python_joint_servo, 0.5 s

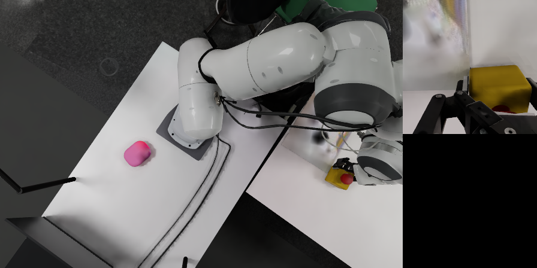R joints -52 41 -25 -110 13 143 99, 599 111 14, -1 -17 -99, 100 -5 0, 73. Camera 89 -130 954, -4 6 -100, 83 56 0
arm.servo_j([-0.915, 0.714, -0.440, -1.922, 0.230, 2.503, 1.721])
arm.gripper.move(0.073)

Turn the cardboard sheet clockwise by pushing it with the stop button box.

arm.servo_j([-0.889, 0.707, -0.463, -1.945, 0.232, 2.511, 1.728])
